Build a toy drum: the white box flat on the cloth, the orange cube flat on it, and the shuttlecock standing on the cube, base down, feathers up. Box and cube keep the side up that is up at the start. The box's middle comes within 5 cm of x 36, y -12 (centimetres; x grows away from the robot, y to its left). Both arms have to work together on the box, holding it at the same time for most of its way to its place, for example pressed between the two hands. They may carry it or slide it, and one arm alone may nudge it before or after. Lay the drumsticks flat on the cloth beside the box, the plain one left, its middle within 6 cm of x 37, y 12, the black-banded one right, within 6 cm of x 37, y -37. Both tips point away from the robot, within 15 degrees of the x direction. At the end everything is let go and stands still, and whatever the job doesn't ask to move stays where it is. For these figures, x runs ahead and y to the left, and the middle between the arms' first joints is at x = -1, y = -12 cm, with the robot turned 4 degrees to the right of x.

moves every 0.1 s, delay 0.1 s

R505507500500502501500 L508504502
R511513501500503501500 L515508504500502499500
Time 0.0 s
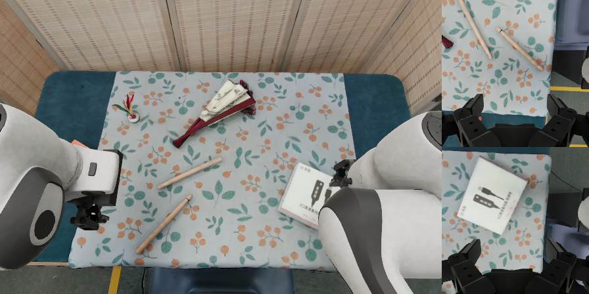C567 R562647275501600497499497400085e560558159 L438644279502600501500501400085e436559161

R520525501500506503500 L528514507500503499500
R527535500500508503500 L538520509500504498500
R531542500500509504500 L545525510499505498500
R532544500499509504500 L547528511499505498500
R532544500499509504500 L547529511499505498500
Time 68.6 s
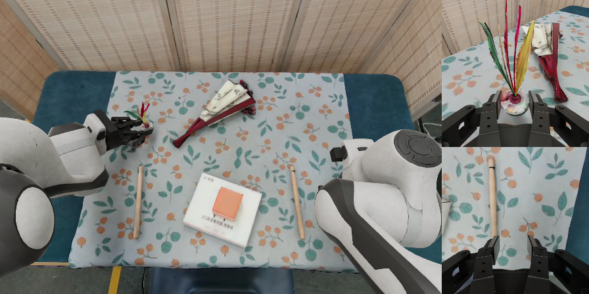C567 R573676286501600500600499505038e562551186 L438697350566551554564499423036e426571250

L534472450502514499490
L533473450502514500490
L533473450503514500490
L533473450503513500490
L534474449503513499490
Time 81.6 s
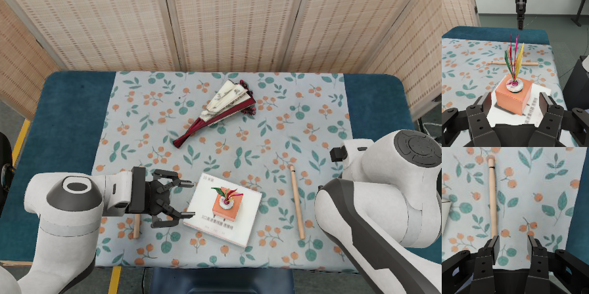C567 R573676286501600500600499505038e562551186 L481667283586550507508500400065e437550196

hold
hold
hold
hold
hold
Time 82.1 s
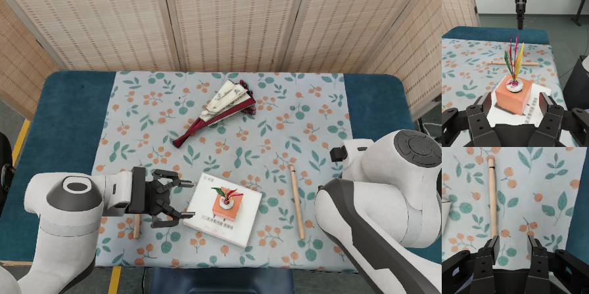C567 R573676286501600500600499505038e562551186 L481668283586550507508500400065e437550196

hold
hold
hold
hold
hold
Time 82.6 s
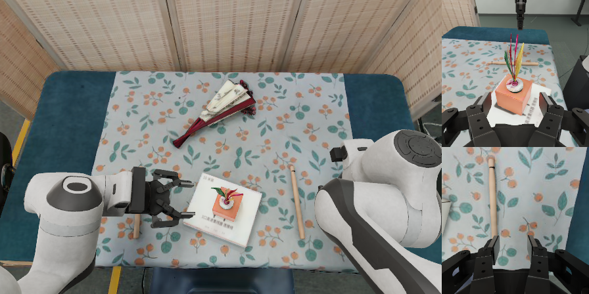C567 R573676286501600500600499505038e562551186 L481668283586550507508500400065e437550196

done
